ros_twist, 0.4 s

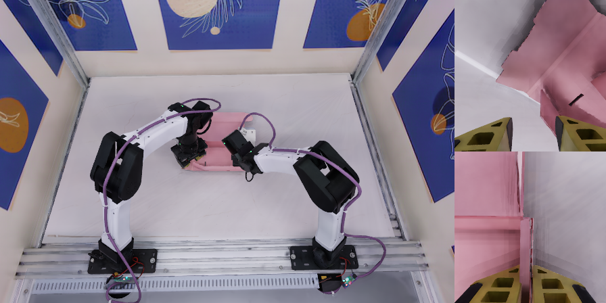R 361 -83 24, 61 -3 -80, -2 -100 2, 6. L 315 107 60, -2 3 -100, 59 -81 -4, 35. Camera -179 -11 955, 51 -1 -86, -2 -100 0

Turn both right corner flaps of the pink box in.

right_twist: {linear: {x: 0.000, y: 0.000, z: 0.000}, angular: {x: 0.00, y: 0.00, z: 0.00}}
right_gripper: {position: 0.000}
left_twist: {linear: {x: 0.000, y: 0.002, z: -0.023}, angular: {x: 0.00, y: 0.00, z: 0.00}}
left_gripper: {position: 0.036}
